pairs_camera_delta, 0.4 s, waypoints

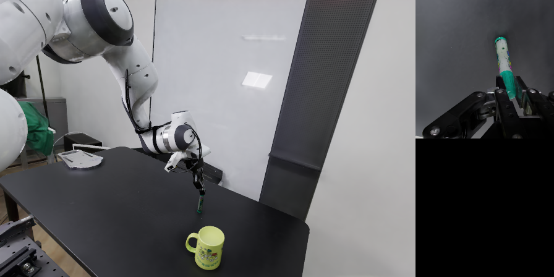R -23 222 862, 23 94 27, 6 -29 96, 17. Camera 573, 13 -95 -29

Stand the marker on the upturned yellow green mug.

position x=+13 y=-65 z=-51 rotation rx=+0.1 ry=+0.0 rz=-0.1 grip=-17
